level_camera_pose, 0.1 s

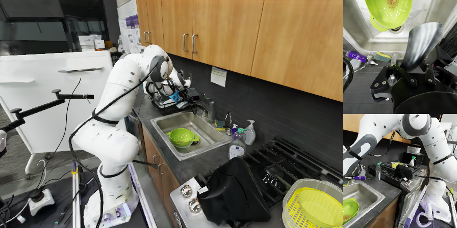R 125 546 1152, 47 86 19, -40 1 92, 71. Camera 834, -2 48 88, 100 5 0
R531636538547586519460501592071

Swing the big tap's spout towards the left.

R533634541547586521459500591072
